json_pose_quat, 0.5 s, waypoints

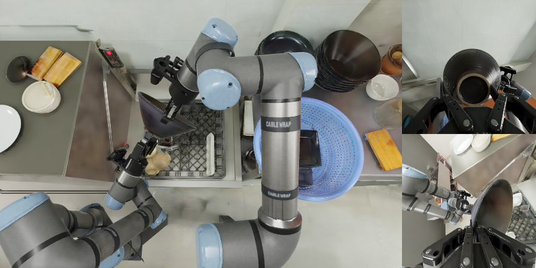R 454 33 673, -32 50 -80, 87 -18 -46, 6. L 446 90 561, 80 -51 33, -33 9 94, 84. Camera 229 -89 1268, 29 1 -96, 2 -100 -1
{"right": {"position": [0.454, 0.033, 0.673], "rotation": [0.315, -0.767, -0.560, -0.020], "gripper": 0.006}, "left": {"position": [0.446, 0.090, 0.561], "rotation": [0.694, 0.521, 0.252, 0.428], "gripper": 0.084}}

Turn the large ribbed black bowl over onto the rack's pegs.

{"right": {"position": [0.438, 0.012, 0.677], "rotation": [0.110, -0.752, -0.647, -0.058], "gripper": 0.000}, "left": {"position": [0.465, 0.037, 0.557], "rotation": [0.763, 0.327, 0.214, 0.514], "gripper": 0.044}}
